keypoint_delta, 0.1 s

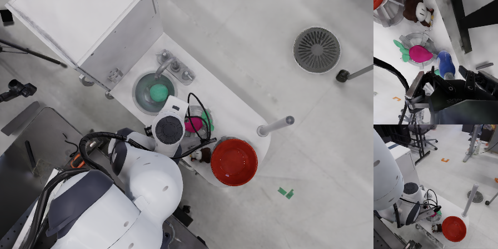R -71 1211 84, -8 99 12, -93 -3 -36, 77. Camera 1289, 0 100 7, 100 0 0

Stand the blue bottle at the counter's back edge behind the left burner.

R499502500499498499507502503
